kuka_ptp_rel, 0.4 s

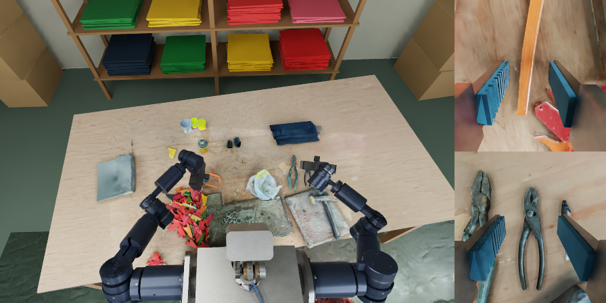R joints 150 -66 27 79 33 -79 -122, 601 -408 103, 53 -9 -84, -18 -98 -1, 43. L joints -144 -99 141 -36 -48 76 64, 549 187 18, -2 -24 -97, -99 13 -1, 32. Camera -98 41 1363, 54 1 -84, -2 -100 -2

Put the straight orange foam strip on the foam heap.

R: GRIP(42.2)
L: PTP_REL {A1 -1.86, A2 -2.55, A3 -0.18, A4 6.62, A5 -0.52, A6 -1.49, A7 3.15}
L: GRIP(31.4)
